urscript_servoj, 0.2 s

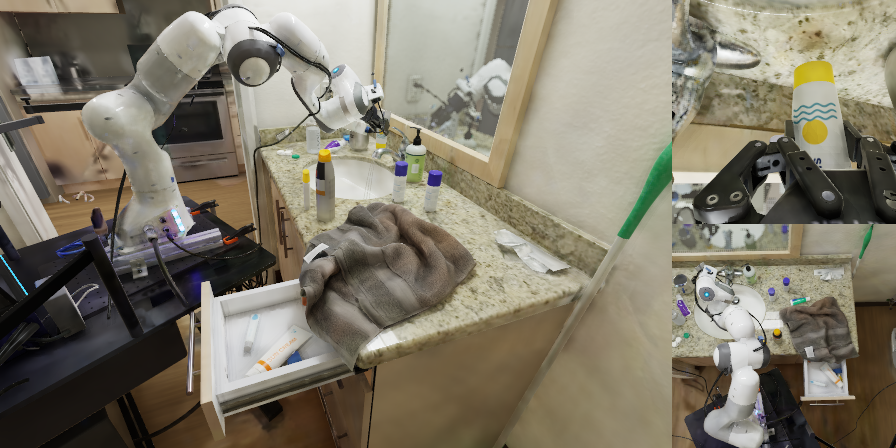R joints -48 52 38 -89 -75 172 41, 172 818 109, 4 72 -69, -100 8 2, 47. Camera 936 -251 461, -59 62 -52, 72 69 0
servoj([-0.8452, 0.9029, 0.6664, -1.5601, -1.3007, 3.0100, 0.7195])
rq_move(118)

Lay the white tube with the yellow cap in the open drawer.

servoj([-0.8559, 0.8428, 0.6624, -1.6111, -1.3139, 3.0110, 0.7477])
rq_move(234)
